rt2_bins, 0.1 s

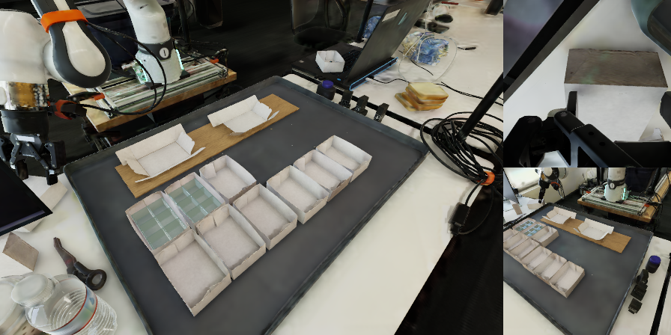R 310 -483 37, 30 -37 -88, 77 64 -1, 74. Camera 919 -362 469, -52 47 -72, 66 75 1

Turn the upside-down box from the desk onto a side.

0 129 128 129 128 128 128 160
